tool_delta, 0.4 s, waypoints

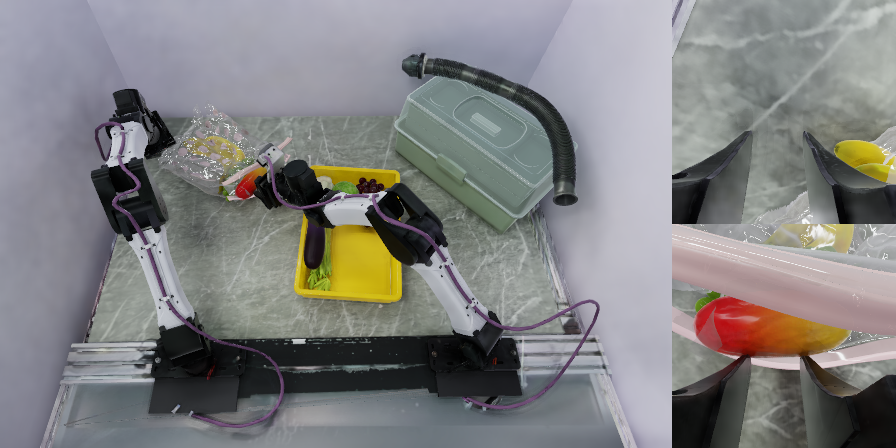R -185 887 636, -79 29 55, 57 2 82, 38. L -473 892 773, -15 78 60, 86 -21 48, 40. Camera 942, 1 86 51, 100 -1 0

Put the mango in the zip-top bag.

R531493509504511498499 L475522496494489502501
